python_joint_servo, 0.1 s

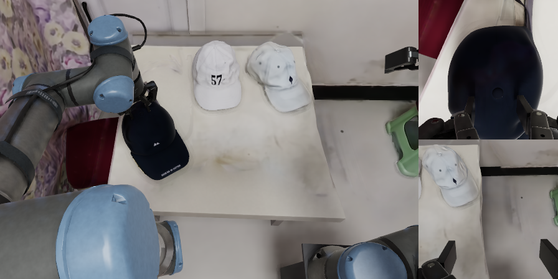R joints -72 -54 -112 -77 82 15, 374 -359 420, 45 0 -89, 1 -100 1, 88. L joints -78 -83 -124 -63 91 -19, 417 260 153, 0 1 -100, 51 -86 -1, 47. Camera -41 28 902, 45 3 -90, 4 -100 -1
right.servo_j([-1.253, -0.949, -1.960, -1.351, 1.434, 0.257])
right.gripper.move(0.088)
left.servo_j([-1.359, -1.455, -2.163, -1.093, 1.581, -0.333])
left.gripper.move(0.047)

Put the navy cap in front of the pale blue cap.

left.servo_j([-1.353, -1.498, -2.201, -1.012, 1.577, -0.328])
left.gripper.move(0.007)
